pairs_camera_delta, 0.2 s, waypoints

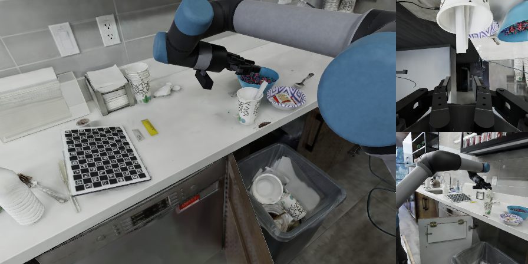R 167 -204 713, 92 6 39, -28 -61 74, 34. Camera 524, -5 -77 -64

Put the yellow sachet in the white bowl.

position x=-10 y=-15 z=-14 rotation rx=+0.0 ry=+0.1 rz=-0.1 grip=-1
